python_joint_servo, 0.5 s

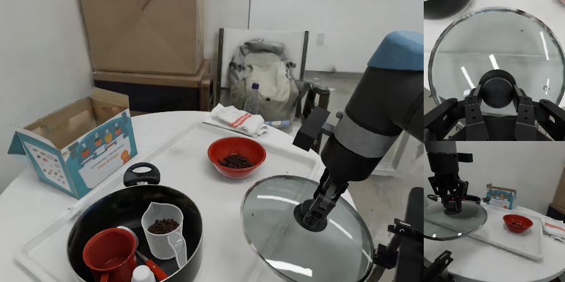R joints -209 -100 152 -152 -84 -32, 348 -12 158, 20 1 -98, 5 -100 0, 42. Camera 288 400 544, 47 -69 -55, -83 -56 0
arm.servo_j([-3.652, -1.745, 2.648, -2.644, -1.465, -0.552])
arm.gripper.move(0.042)

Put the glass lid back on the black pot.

arm.servo_j([-3.456, -1.531, 2.330, -2.501, -1.503, -0.359])
arm.gripper.move(0.002)
